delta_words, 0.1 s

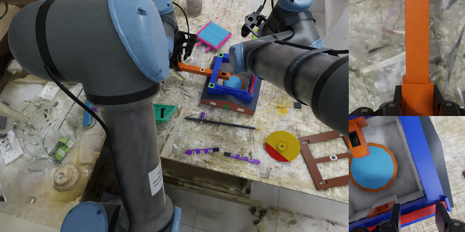R 213 730 531, -11 98 15, 59 -6 80, 36. L -87 801 583, 7 100 -1, -32 1 -95, 29. Camera 885, -12 91 40, 99 13 0

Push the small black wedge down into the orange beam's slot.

R right 13 near 11 tipaway 1 cw 5 tipleft 1 close 1 L right 4 down 1 near 2 tipaway 0 close 29
